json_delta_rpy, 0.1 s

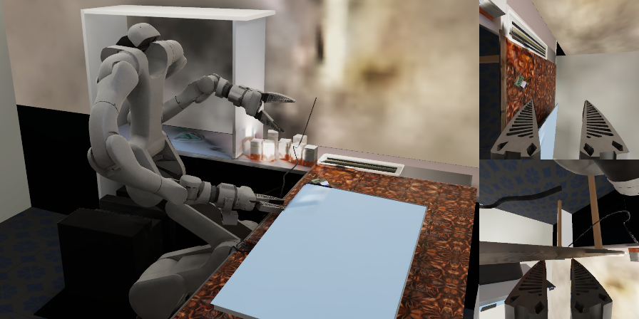R 520 -30 16, 82 51 -26, -53 85 0, 62. L 454 243 260, 95 -4 -30, 30 1 95, 119. Camera 961 -1667 803, -32 88 -34, 94 34 0

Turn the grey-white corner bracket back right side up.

{"right": {"position": {"x": 1.1, "y": 0.5, "z": 0.3}, "grip": 0.53}, "left": {"position": {"x": 12.6, "y": -11.6, "z": -11.1}, "rotation": {"roll": 0.9, "pitch": -2.8, "yaw": -4.2}, "grip": 0.92}}
